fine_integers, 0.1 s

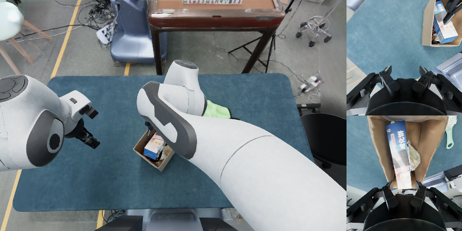R 430 56 195, -42 28 -86, -55 -84 -1, 67. L 409 297 270, 0 0 -100, -59 -81 0, 85. Camera 251 -8 869, 38 1 -92, 3 -100 0
43039,5572,19480,-27692,8175,7493,6660,40926,29713,26957,-29851,9722,54,8460

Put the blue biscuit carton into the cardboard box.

43077,4884,23925,-27768,8204,7488,6678,40932,29727,26956,-29861,9702,44,8463
